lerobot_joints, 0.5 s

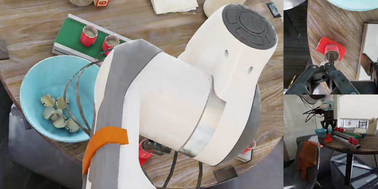R joints 1 4 -28 -108 1 113 86, 523 -265 78, 1 -1 -100, 92 -38 1, 53. Camera 298 0 711, 40 -34 -85, -14 -94 31
{"j1.pos": 0.6, "j2.pos": 4.3, "j3.pos": -27.8, "j4.pos": -107.9, "j5.pos": 0.5, "j6.pos": 113.3, "j7.pos": 86.3, "grip.pos": 59}

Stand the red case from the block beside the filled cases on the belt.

{"j1.pos": 4.7, "j2.pos": 0.3, "j3.pos": -25.0, "j4.pos": -111.4, "j5.pos": -16.2, "j6.pos": 111.1, "j7.pos": 99.2, "grip.pos": 60}
